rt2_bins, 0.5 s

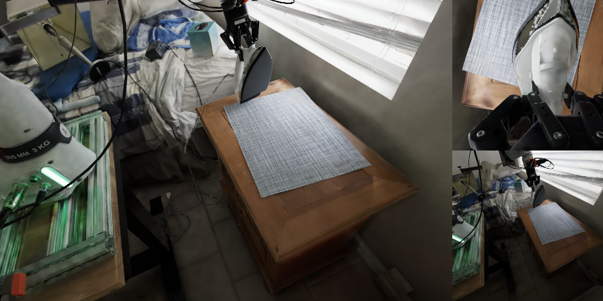R 599 165 470, 4 -36 -93, -99 -12 1, 37. Camera 280 -503 815, 18 65 -74, 91 -39 -12

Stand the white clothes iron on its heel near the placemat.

0 128 131 116 127 128 128 255
